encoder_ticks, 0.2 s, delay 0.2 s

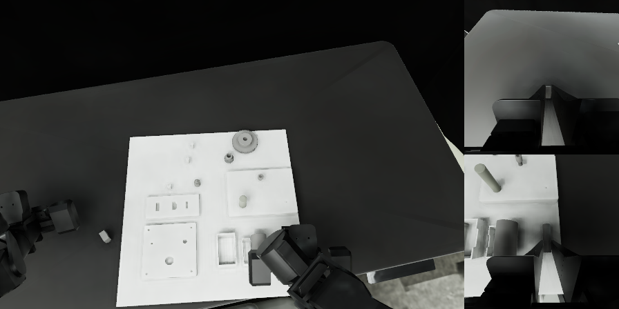R joints 33 83 34 -18 20 39, 268 -144 26, 49 -9 -87, -18 -98 0, 10. L joints 17 114 59 10 10 10, 472 361 25, 71 4 -70, 5 -100 0, 7. Camera 154 7 758, 44 -10 -89, -21 -98 0
2428,2991,2436,1838,2280,2497,10,2236,3346,2722,2156,2159,2163,7

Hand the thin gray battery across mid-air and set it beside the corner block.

2429,2980,2446,1816,2280,2498,4,2236,3346,2721,2156,2159,2163,23
